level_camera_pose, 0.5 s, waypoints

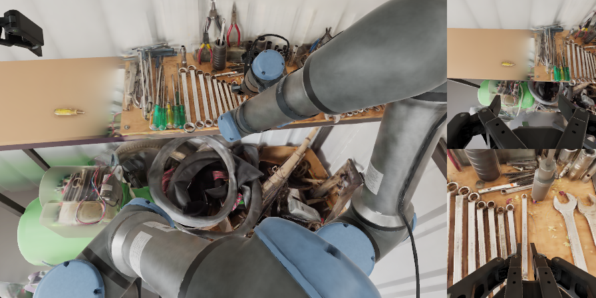R 137 713 686, -4 87 50, 100 1 6, 15. L -342 328 383, -8 87 48, 98 -1 18, 88. Camera 757, 6 85 53, 100 -7 0
R534678422496587550600501506015 L415582346492587548598499518088

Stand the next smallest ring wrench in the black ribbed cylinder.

R534684423497587550600501505000
